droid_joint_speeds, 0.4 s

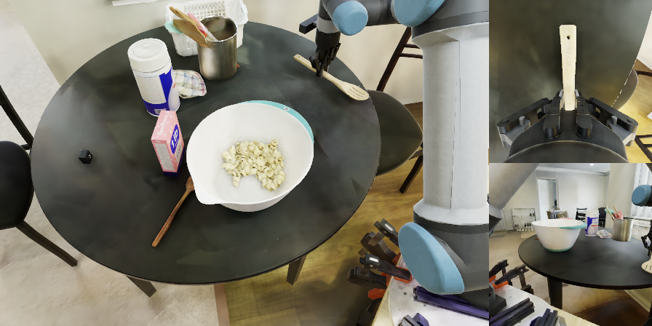R joints -226 -45 81 -123 -93 -34, 572 -423 31, -7 1 -100, -20 -98 1, 20. Camera 273 446 732, 34 -47 -82, -81 -58 0

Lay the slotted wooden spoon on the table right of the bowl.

[0.00, 0.00, 0.00, 0.01, 0.01, 0.00, 0.59]
